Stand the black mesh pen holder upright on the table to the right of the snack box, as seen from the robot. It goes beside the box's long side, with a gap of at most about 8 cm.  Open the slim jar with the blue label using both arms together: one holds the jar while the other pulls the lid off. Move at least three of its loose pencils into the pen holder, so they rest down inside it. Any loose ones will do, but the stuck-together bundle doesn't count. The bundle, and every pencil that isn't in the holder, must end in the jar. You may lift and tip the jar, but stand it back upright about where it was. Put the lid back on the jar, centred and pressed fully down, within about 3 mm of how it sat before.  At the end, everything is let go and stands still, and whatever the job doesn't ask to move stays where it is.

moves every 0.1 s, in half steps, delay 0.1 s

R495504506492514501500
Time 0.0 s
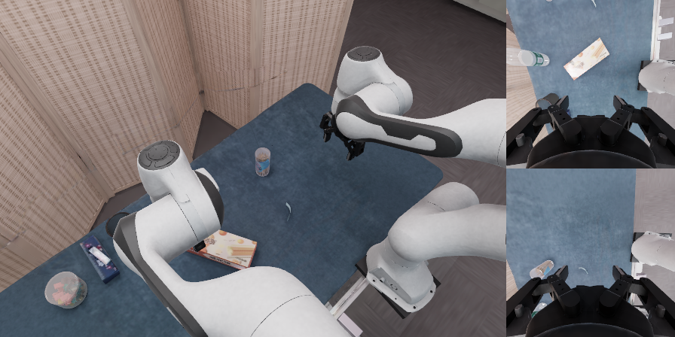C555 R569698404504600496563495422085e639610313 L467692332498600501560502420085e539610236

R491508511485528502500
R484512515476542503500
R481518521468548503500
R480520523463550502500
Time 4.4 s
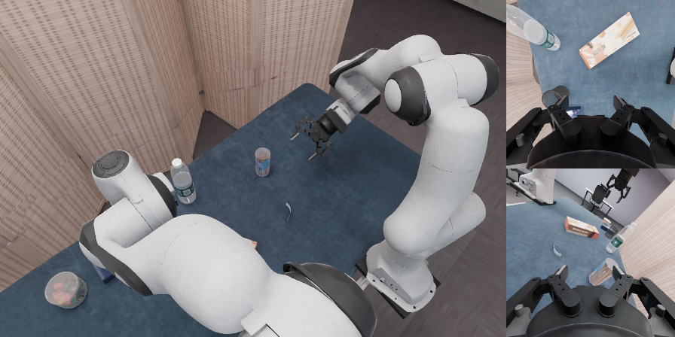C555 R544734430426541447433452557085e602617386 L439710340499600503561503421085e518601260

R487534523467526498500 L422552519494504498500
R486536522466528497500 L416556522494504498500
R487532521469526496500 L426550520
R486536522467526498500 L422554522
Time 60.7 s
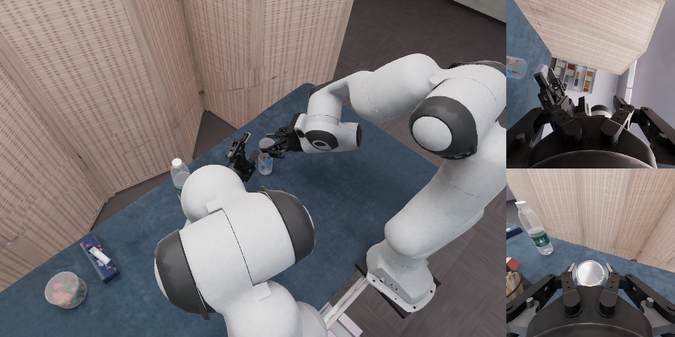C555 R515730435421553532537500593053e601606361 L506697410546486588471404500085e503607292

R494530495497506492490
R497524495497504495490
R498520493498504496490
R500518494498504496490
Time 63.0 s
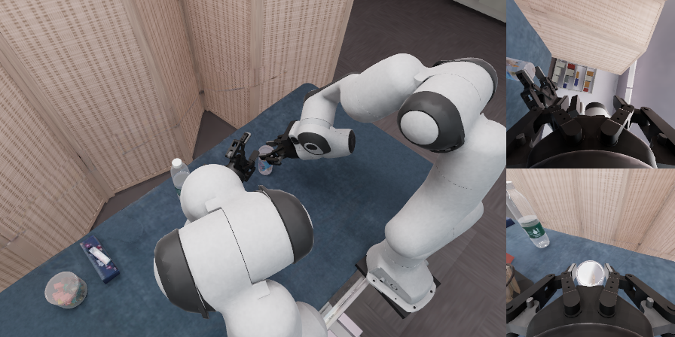C555 R515739433426558533540500592053e597609366 L506697411546486588471404499085e502607292

R496520507
R500524506
R502522504
R502522501
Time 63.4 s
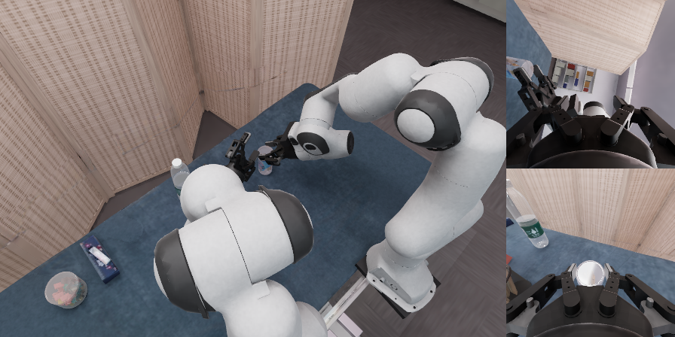C555 R514740434425558533540499592053e596610368 L506697411546486588471404499085e502607292

R503518500
R502516501
R502512501
R502512501
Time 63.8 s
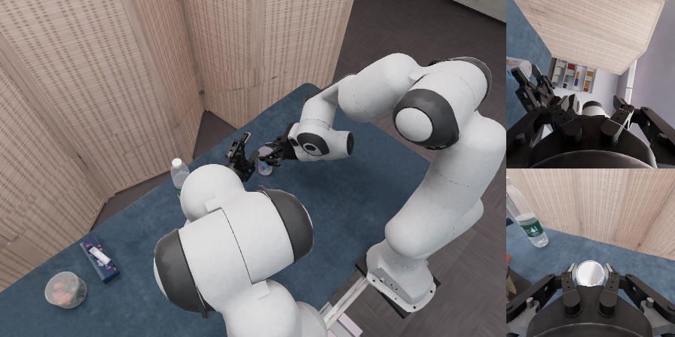C555 R514741434425558533540500592053e596610368 L506697411546486588471404499085e502607292

R502512501
R503512500
R504512498
R504512498
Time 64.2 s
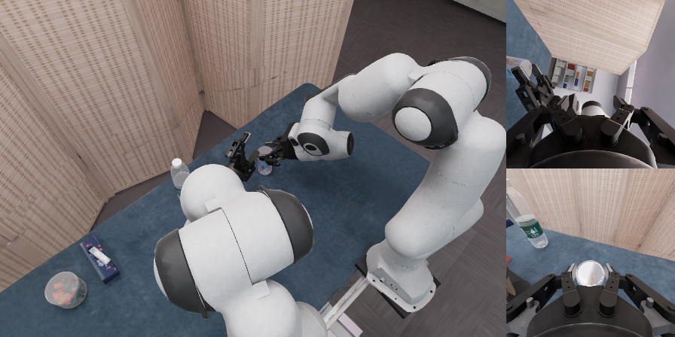C555 R514741434425557533540500592053e596610369 L506697411546486588471404499085e502607292

R503512497
R503512497
R503512497
R504512495
R504512495
R504512495
R504506495498500499532
R504502495498500499532
R523486489498500499532
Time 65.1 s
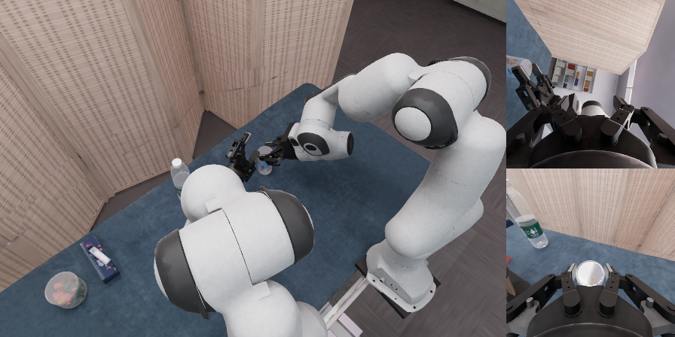C555 R514741434424557533540500592057e596610369 L507697410546486588471404499085e503607292

R541468480498500499524
R558448474501500498512
R572428467
R580412461
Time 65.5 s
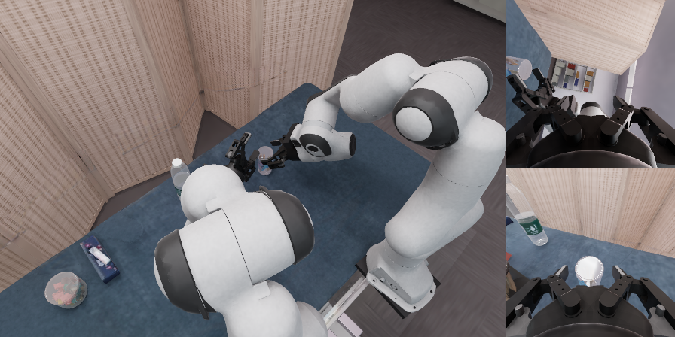C555 R517742433425558533540500592085e597609367 L507697410546486588471404499085e503607292

R585404458
R567420463
R549440471
R533460478
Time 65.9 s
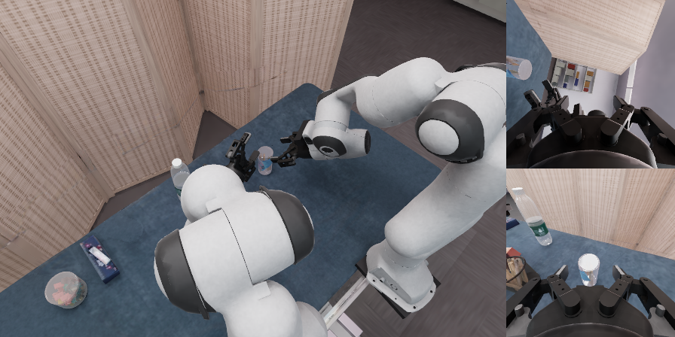C555 R525733430425557533540499591085e603605357 L507697410546486588471404499085e503607292

R523476483
R519482487
R518484489
R516480490
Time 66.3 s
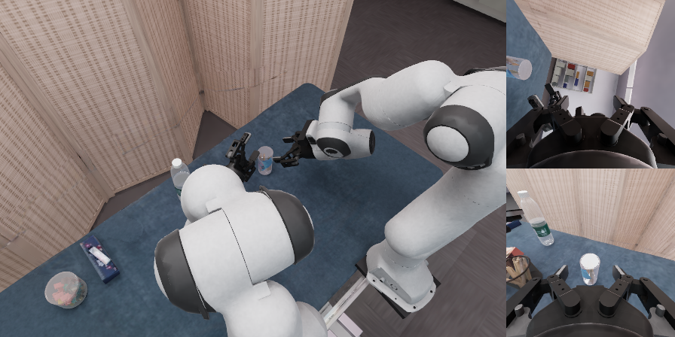C555 R527732429425557533540499592085e605604353 L507697410546486588471404499085e503607292

R514480493
R508484494
R503490497
hold
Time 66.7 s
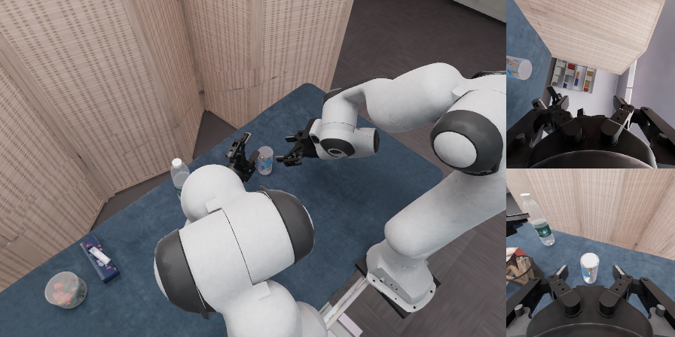C555 R529729428425557533540499591085e607603350 L507697410546486588471404499085e503607292

R496504499
R496508502
R497508503
R497508503
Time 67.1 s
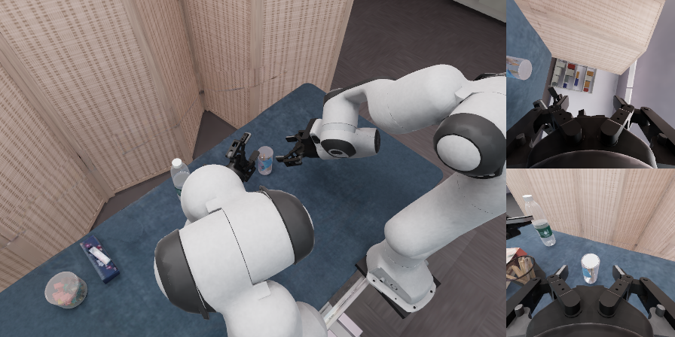C555 R529729427425557533540499592085e607603349 L507697410546486588471404499085e503607292

R497508503
R497508503
R497508503
R497508503
R497506503
R497504503
R496502505
R496498505
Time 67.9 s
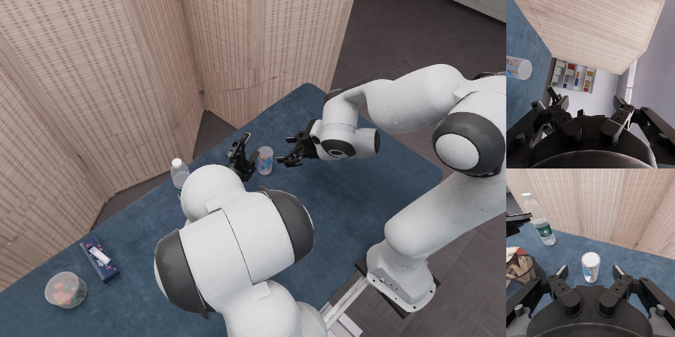C555 R529730427425557533540500592085e607603350 L507697410546486588471404499085e503607292

R495498506
R496498505
R497498503
hold
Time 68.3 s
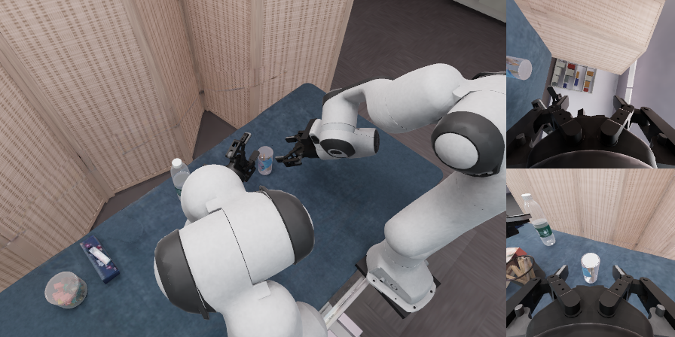C555 R529729428425557533540500592085e607603350 L507697410546486588471404499085e503607292

hold
hold
hold
hold
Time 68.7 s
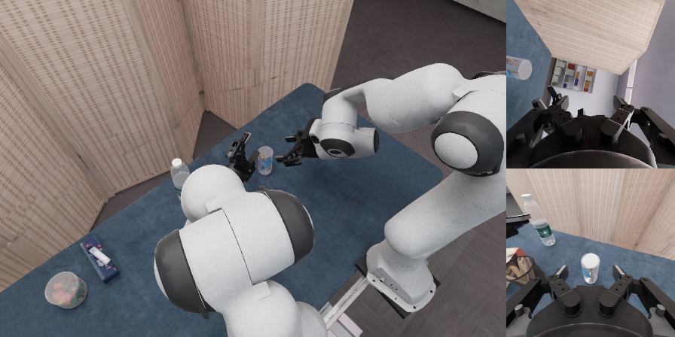C555 R528729428425557533540500592085e607603350 L507697410546486588471404499085e503607292

hold
hold
hold
hold
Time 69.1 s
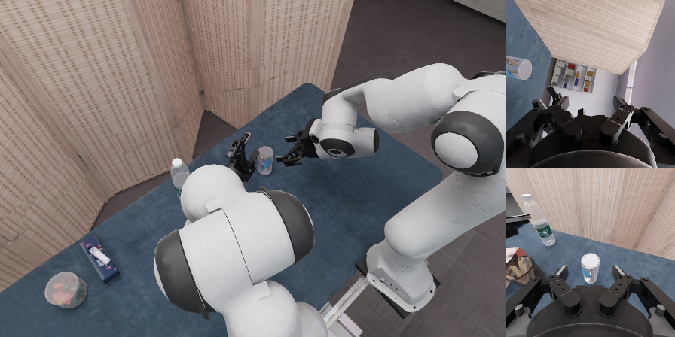C555 R528729428425557533540500592085e607603350 L507697410546486588471404499085e503607292

hold
hold
hold
hold
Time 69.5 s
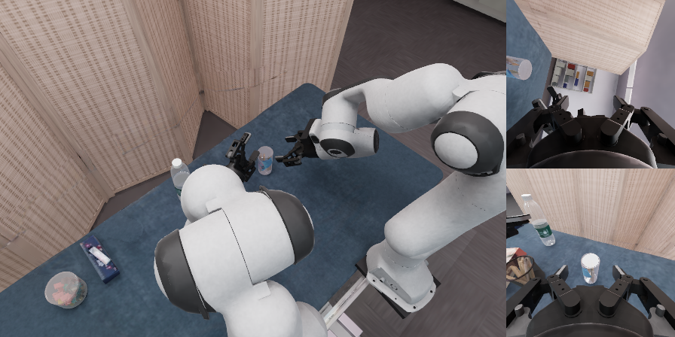C555 R528729428425557533540500592085e607603350 L507697410546486588471404499085e503607292

done
